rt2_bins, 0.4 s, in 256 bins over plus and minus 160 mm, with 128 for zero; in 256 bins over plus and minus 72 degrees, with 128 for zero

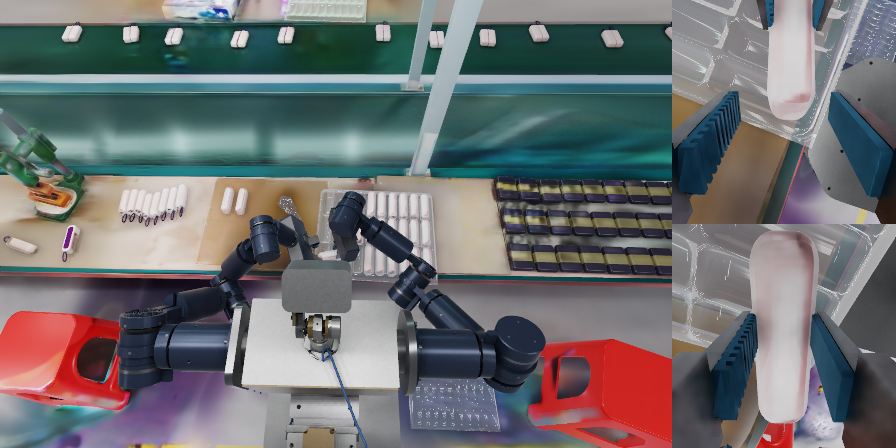R 369 -14 102, -6 16 -99, -95 -32 0, 26. L 352 53 130, 13 -41 -90, -94 -33 1, 46. Camera -129 -46 1243, 47 3 -88, 3 -100 -2

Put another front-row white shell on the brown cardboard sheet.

0 127 128 127 128 128 128 241 127 125 124 128 128 128 128
